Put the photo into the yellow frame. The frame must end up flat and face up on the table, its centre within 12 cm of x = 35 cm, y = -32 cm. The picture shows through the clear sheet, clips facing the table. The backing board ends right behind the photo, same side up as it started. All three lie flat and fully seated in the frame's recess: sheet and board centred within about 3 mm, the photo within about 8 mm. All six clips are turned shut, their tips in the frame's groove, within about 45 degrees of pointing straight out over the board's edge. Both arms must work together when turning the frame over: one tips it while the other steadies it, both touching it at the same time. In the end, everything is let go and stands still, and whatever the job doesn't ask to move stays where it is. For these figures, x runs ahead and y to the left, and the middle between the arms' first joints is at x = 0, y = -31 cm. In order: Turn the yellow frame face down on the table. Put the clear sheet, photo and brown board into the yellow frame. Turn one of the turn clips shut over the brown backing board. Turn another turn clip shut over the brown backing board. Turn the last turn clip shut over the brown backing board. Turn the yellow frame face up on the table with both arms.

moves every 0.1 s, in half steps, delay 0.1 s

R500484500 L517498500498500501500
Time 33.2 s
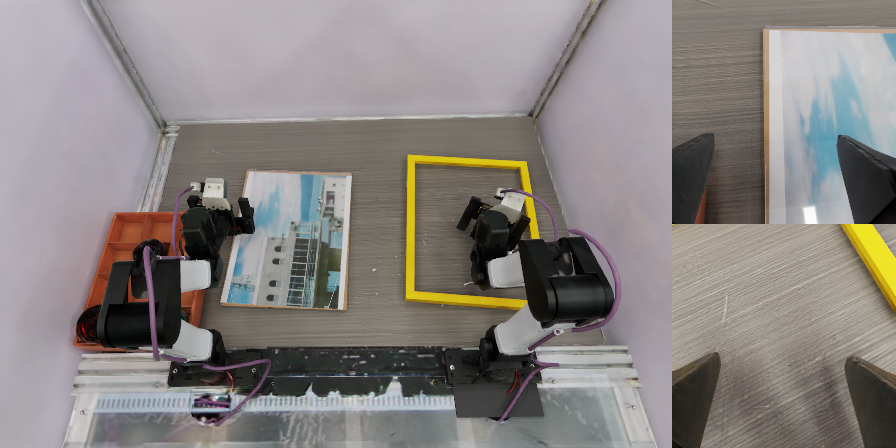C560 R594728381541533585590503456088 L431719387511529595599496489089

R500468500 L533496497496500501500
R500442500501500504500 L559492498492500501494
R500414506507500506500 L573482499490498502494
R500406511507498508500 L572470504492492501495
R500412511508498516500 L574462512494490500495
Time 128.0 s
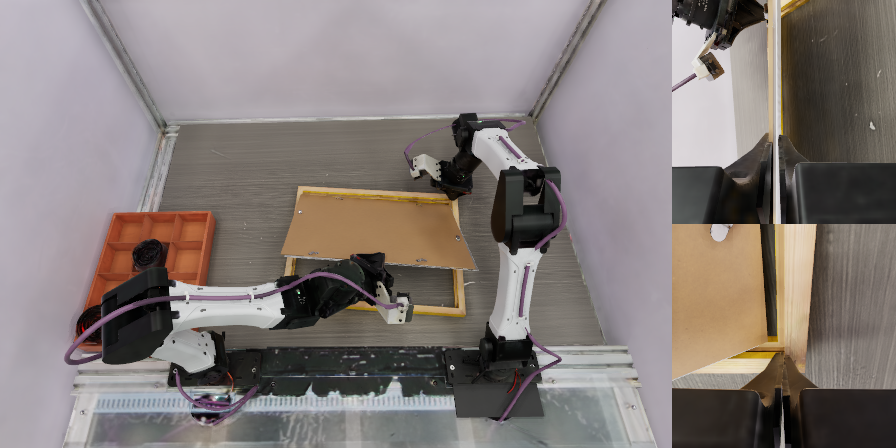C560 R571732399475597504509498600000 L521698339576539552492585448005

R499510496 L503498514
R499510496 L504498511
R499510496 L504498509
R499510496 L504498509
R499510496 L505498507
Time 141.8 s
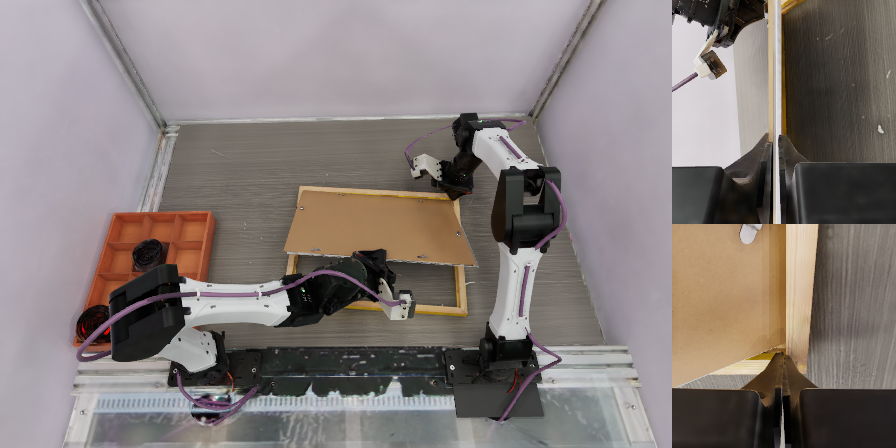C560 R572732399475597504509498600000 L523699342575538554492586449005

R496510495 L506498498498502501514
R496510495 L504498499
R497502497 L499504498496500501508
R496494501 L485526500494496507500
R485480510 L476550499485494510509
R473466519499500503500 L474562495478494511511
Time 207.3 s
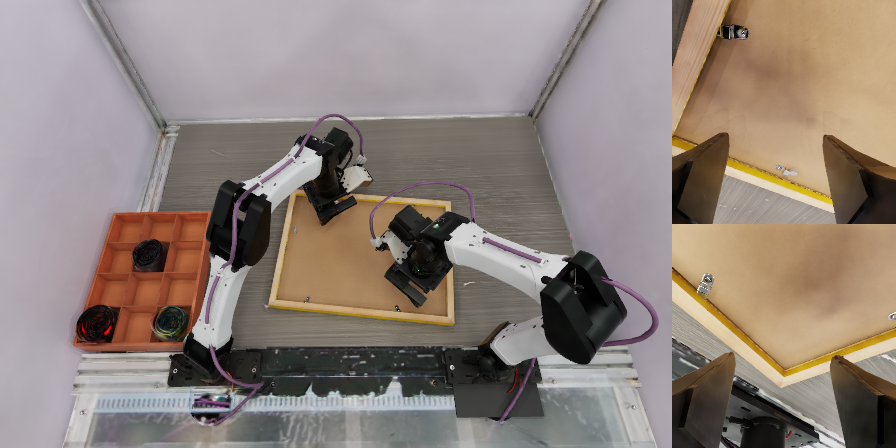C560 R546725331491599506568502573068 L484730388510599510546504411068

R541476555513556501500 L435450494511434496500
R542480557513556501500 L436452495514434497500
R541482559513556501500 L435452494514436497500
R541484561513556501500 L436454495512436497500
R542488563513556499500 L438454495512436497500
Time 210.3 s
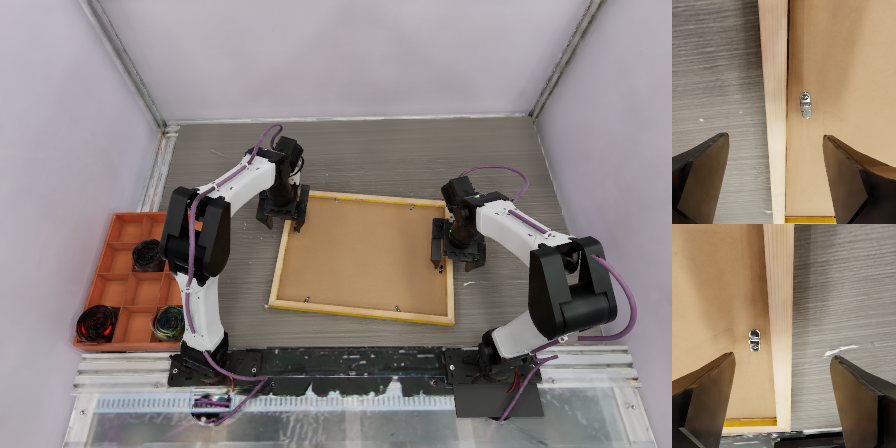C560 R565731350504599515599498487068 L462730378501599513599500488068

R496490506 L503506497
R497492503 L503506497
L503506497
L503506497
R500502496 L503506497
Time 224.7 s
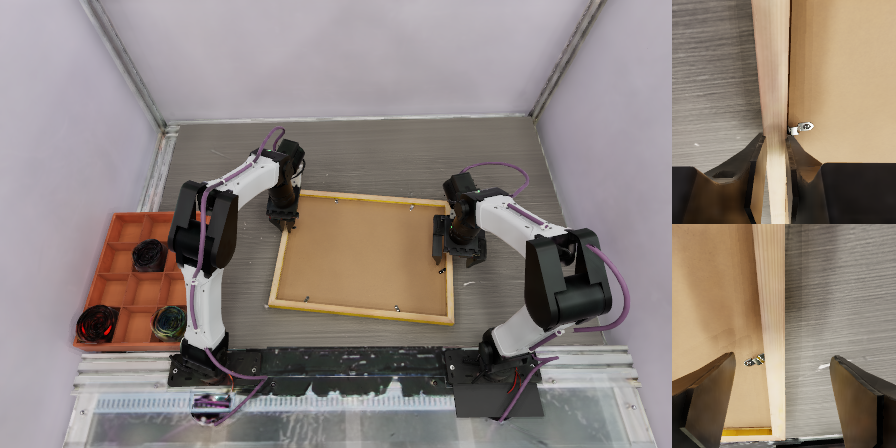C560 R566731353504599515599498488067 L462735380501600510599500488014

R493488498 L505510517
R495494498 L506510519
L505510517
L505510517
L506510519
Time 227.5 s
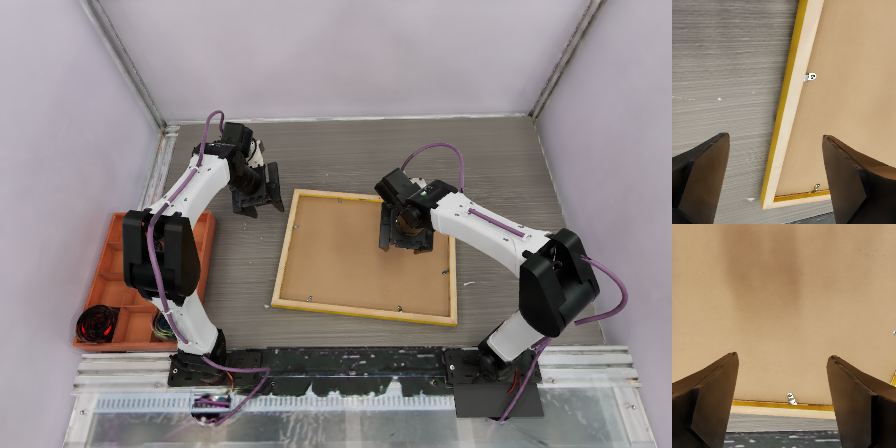C560 R532716356500594534600503492063 L454713381526593528596471506068

R419510539524512495500 L500414489519488456500
R418514537526512494500 L501412491519488456500
R419514539526512494500 L503412490520488458500
R417514540526510496500 L504412490520490458500
R417514540526510496500 L503410490522490457500
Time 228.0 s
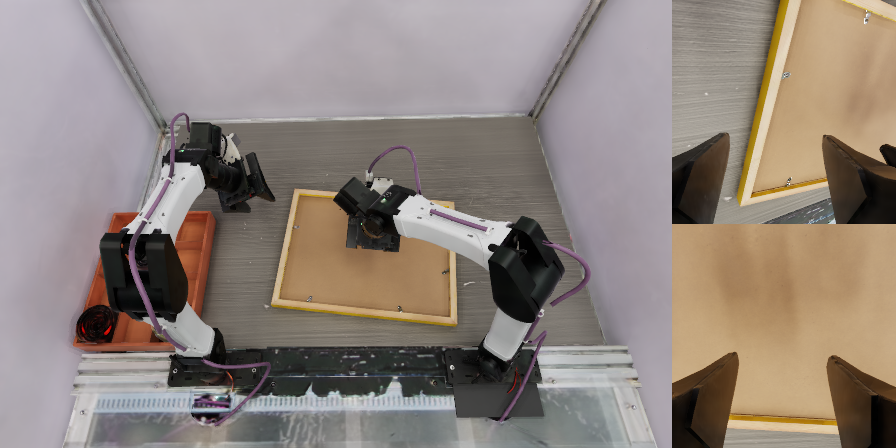C560 R514717358501590544600504491063 L450704381539584538587453514068

R417514540526510496500 L501410491522490457500
R417512540528510495500 L501410491522490457500
R416512538528510493500 L503408490522490457500
R418514537528510493500 L504408488524490456500
R422514535528510493500 L504408488524490458500
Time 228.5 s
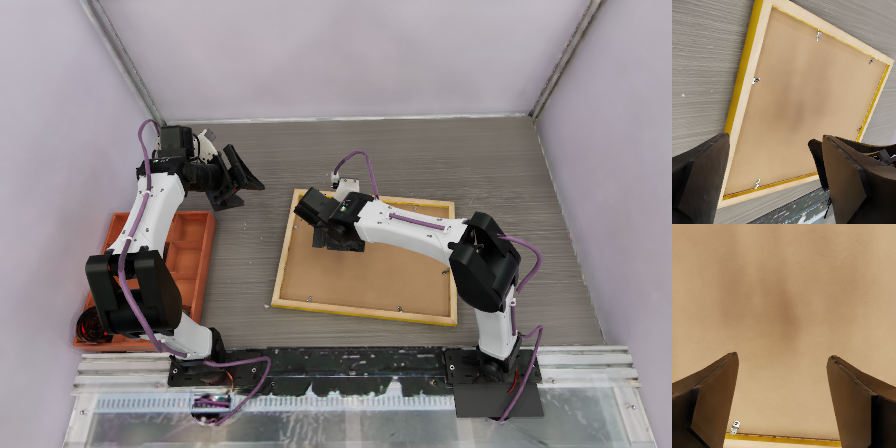C560 R495718361500584554599506491063 L447695382549571550574436519068

R427518533527510492500 L502406488524490458495
R431518532526510490500 L503404490524492458495
R431520532525510488500 L500406489524492458500
R432522529525510488500 L499406487524492458500
R434524528525510486500 L499404486526492457500
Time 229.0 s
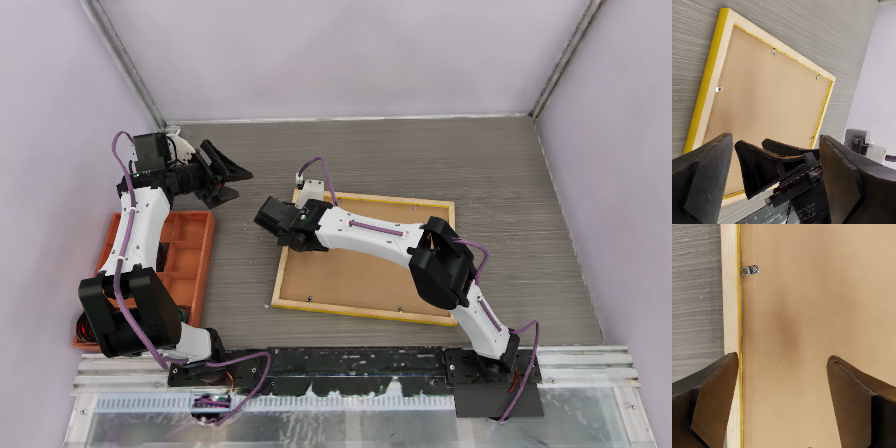C560 R475718365499576565599510490063 L443686382555556562557421521063

R442524527525508486500 L501402487528492461500
R452534525523508482500 L497394486528490457500
R467544524520508479500 L494386485531488453500
R491556521516508476500 L490382485532488451500
R513564516512508476500 L490384485531488453500
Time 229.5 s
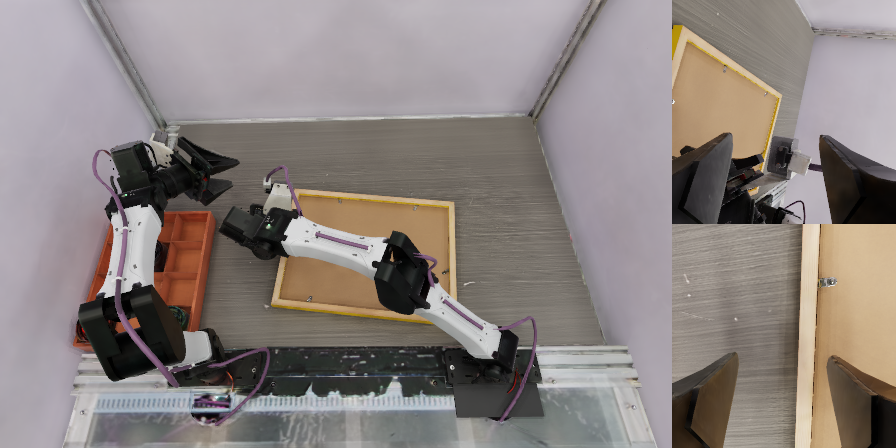C560 R458721368499569572599512490063 L439676383557537574535408519063

R530560512509508475500 L496396484530494462500
R529548512509506479500 L500404483527496470500
R524546512510506481500 L501416480525498475500
R522548513508504482500 L502424478522498479500
R522550511508504482500 L502432478520500481500
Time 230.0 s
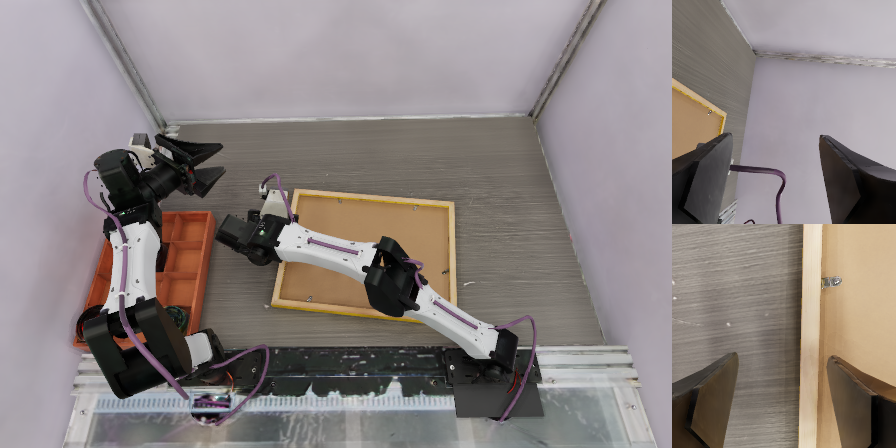C560 R458726368504568574599507489063 L436665384554517582513402512063

R519550510508504482500 L504438477519500484500
R519544510509504484500 L506446476517502489500
R519542510509504484500 L506448476516502492500
R517536510507504486500 L504448477517500493500
R518536512507504486500 L503450475517500493500
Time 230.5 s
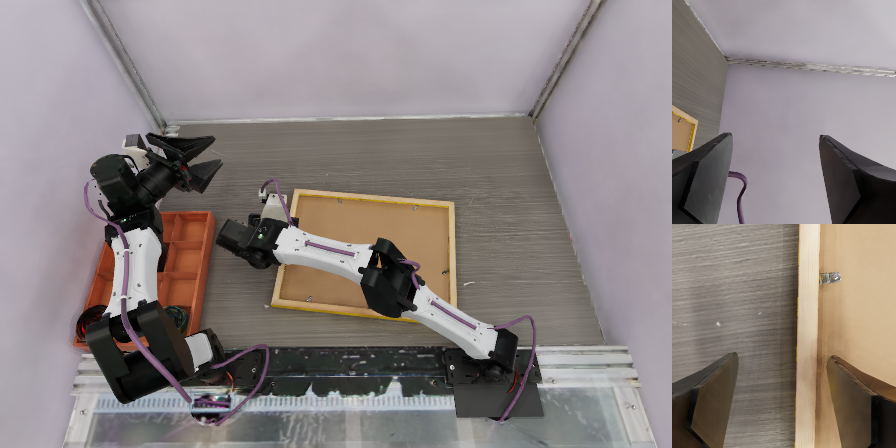C560 R459729368505568574599504489063 L435659384552508585502400508063

R518536512507504486500 L504458477516500496500
R518534512507504486500 L504464477513502499500
R516530513508504488500 L506468478512502502500
R516528513508504488500 L506472478512502502500
R516526513508504488500 L506474478510502503500
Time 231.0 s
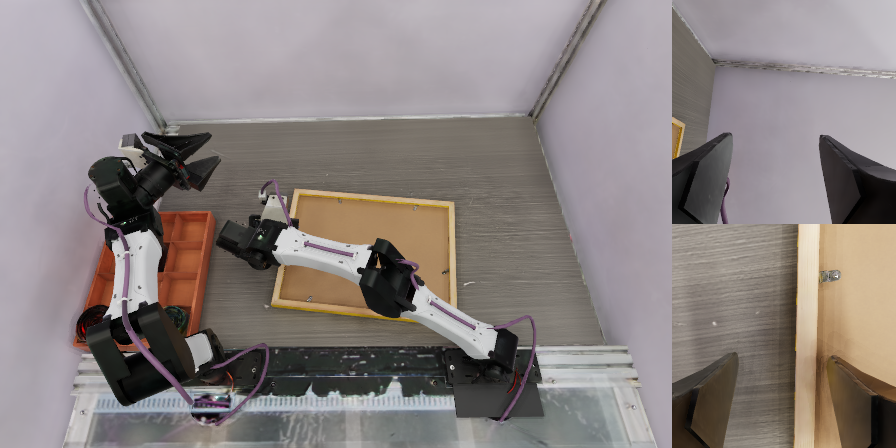C560 R459730368506568573599503489063 L434657383551504586498400506063

R516526513508504488500 L506474478510502503500
R515524511507504491500 L507476480510502503500
R510514509506502493500 L506484487507504502500
R507506506 L504498494
R505508502 L502506499
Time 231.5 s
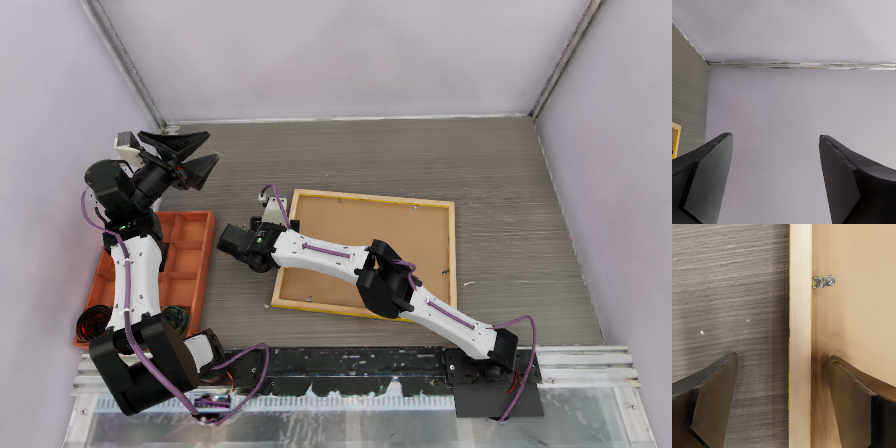C560 R460733369510565576599499488063 L435653381552500586500400500063

R504508500 L501508502
R504506499 L500508504
R503506497 L498506505
R503506497 L498506505
R503506497 L499504503
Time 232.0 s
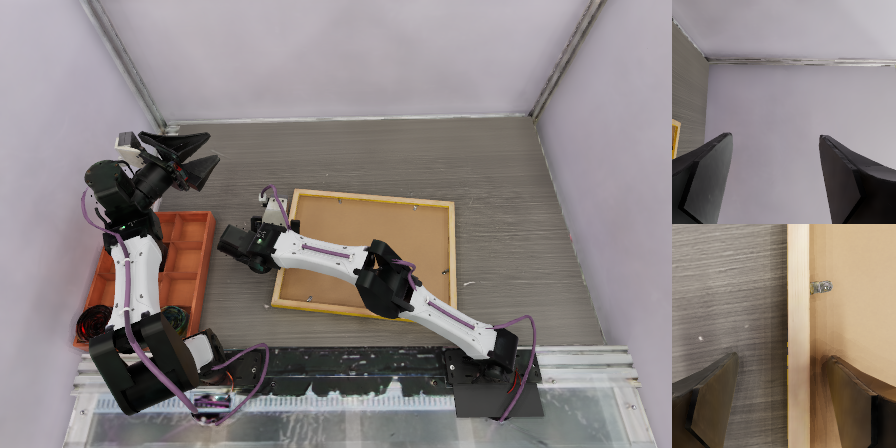C560 R461733370511563577599499487063 L435653381553500585499400500063

R502506495
R502506495
R500506494494498500500
R500506494494498500500
R500506494494498500500
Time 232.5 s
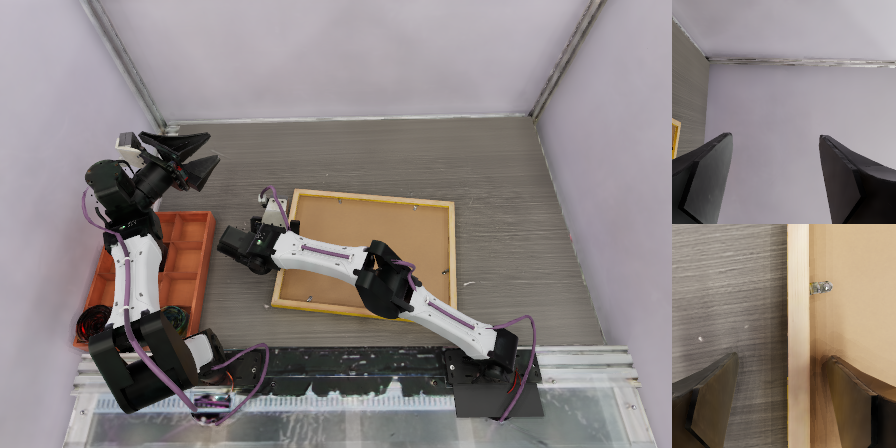C560 R461733370511562578599499487063 L435654381553500585499400501063

R510506498494498500482
R520506501494500500482
R515506500493500503460
R503504501491500506460
R499504503491500506462
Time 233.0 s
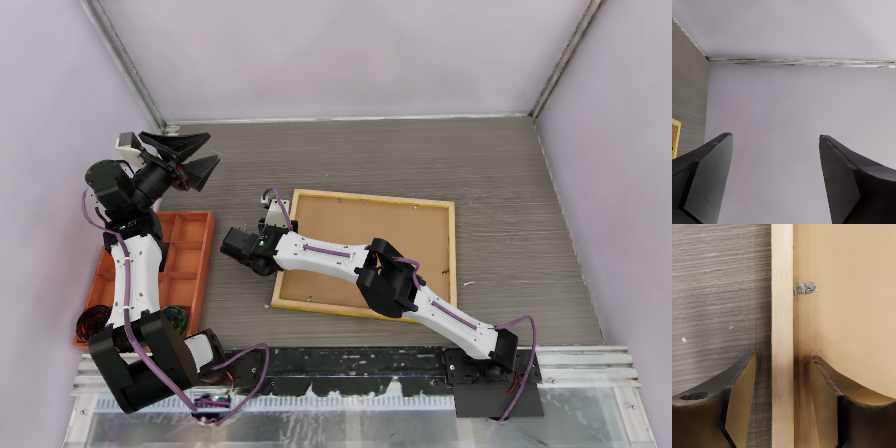C560 R463733370513561578599496487028 L435654381553500585499400501063

R495506498490498508484
R497506497491498506487
R497506497491498506487
R497506497491500506487
R497500497490500506490
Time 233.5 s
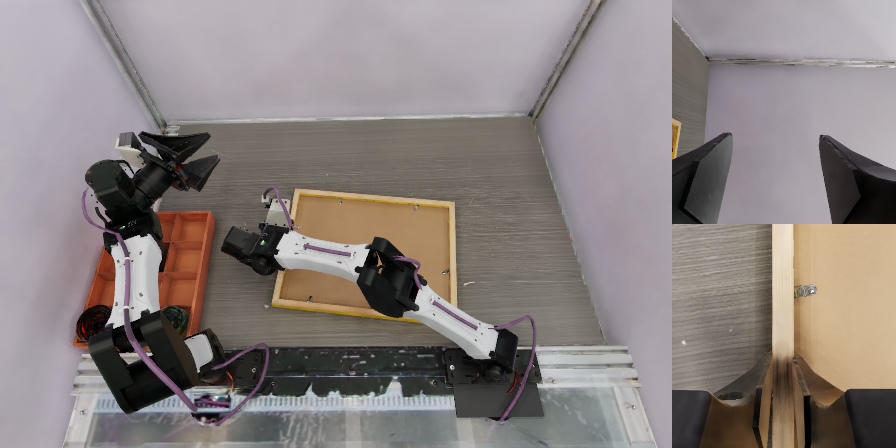C560 R464733370512561579599496487015 L435654381553500585499400501063

R497494497490500508490
R497476497492498512490
R499460496491498514490
R499432498492498523490
R501406497493498526490
R501378497495498532490
R498350501500500539490
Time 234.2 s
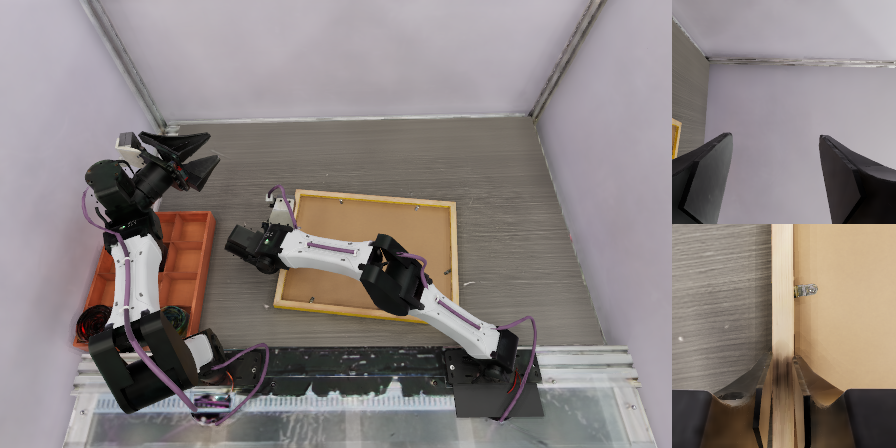C560 R465733369510564577599499488015 L435654381553500585499400501063

R491352506504500537490
R490350508508500536490
R490346508508500538490
R491340506509500539490
R491356506508500536490
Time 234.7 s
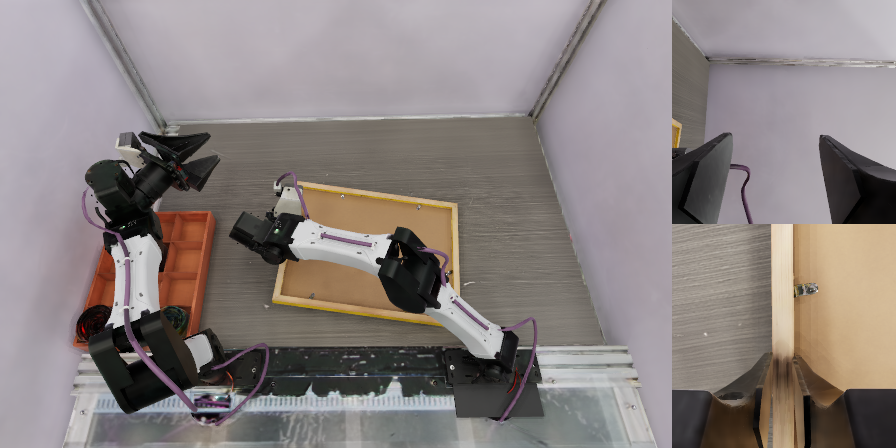C560 R466721369503566575599510487015 L435654381553500585499400501063

R491350506508500538490
R493342505510500541490
R495332504511500543490
R495348504509500539490
R493346505509500539490
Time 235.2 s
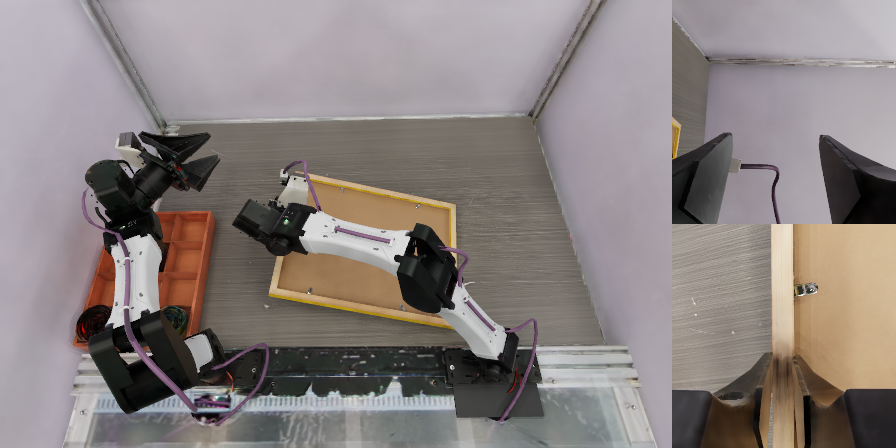C560 R466710369497565576597521487015 L435654381553500585499400501063

R495340504511500543490
R495328504511500545490
R494340502511498543490
R494356502511498539490
R494358502511498539490
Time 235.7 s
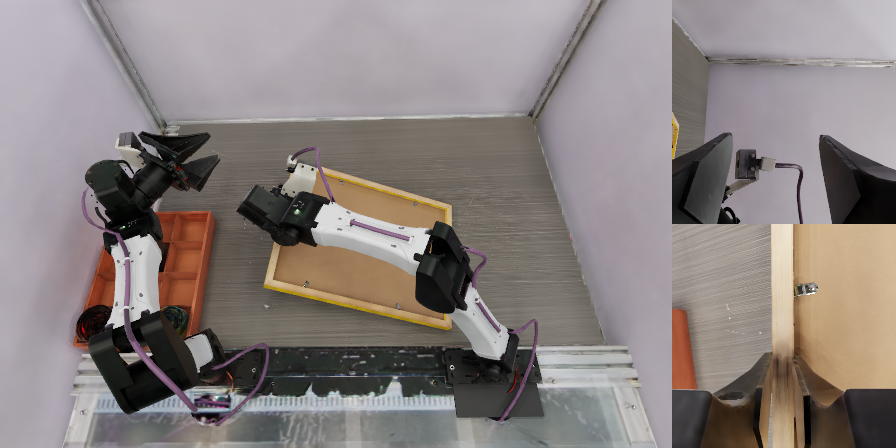C560 R466699369490563577594531486015 L435654381553500585499400501063

R496346501513498542490
R495356504511498539490
R497332503512498547490
R494344502513498544490
R494356500512498541490
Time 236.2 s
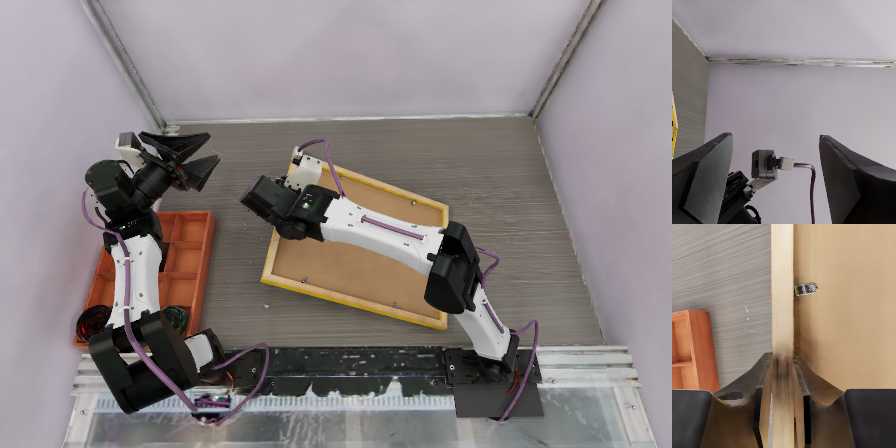C560 R467692369486562577591538486015 L435654381553500585499400501063

R494348500513498542490
R494330500515498550490
R494336500515498548490
R492340501514498546490
R492352501515498543490
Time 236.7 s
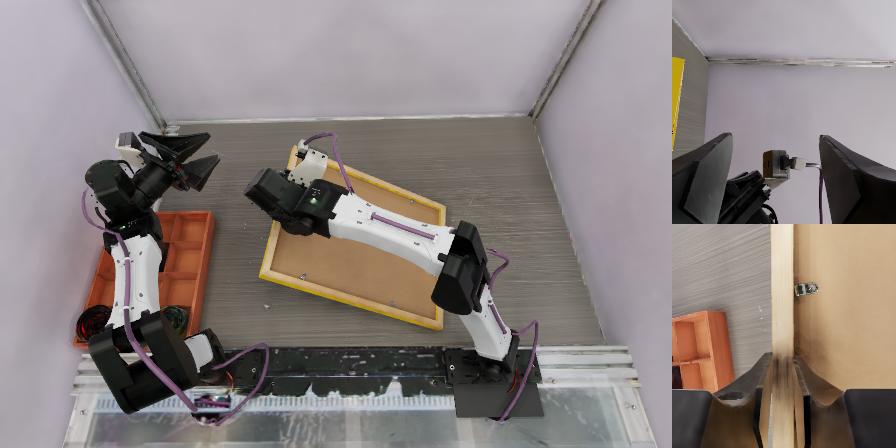C560 R468686369483561577589544486015 L435654381553500585499400501063

R492336501515498550490
R493342503515498548490
R493344503516498545490
R490350502515498543490
R490340502517498547490
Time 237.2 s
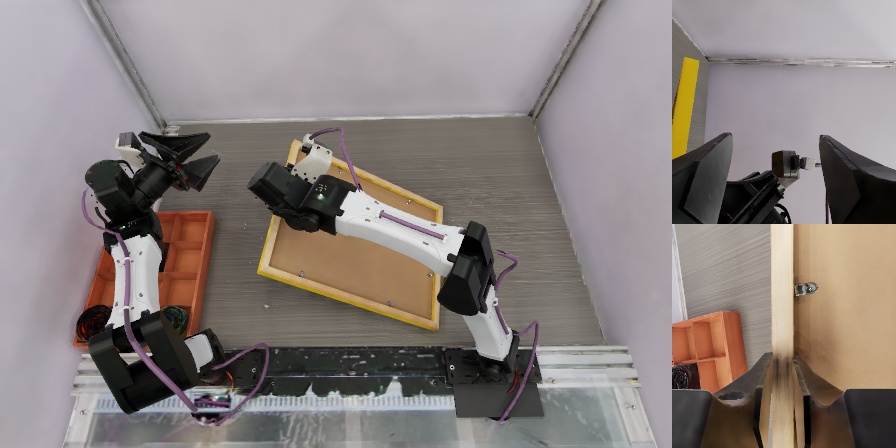C560 R468682369480560577587548485015 L435654381553500585499400501063

R490344502517498547490
R490344502516498545490
R490348502516498545490
R490350502515498543490
R492356501515498543490
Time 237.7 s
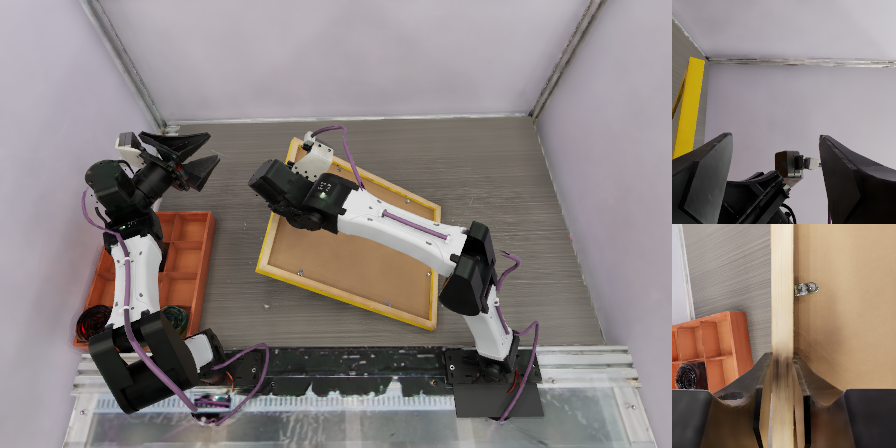C560 R468680369479560577586549486015 L435654381553500585499400501063

R492356501516498541490
R496334500516500552490
R496354501516500545490
R501366502513500544490
R503404503511500532490
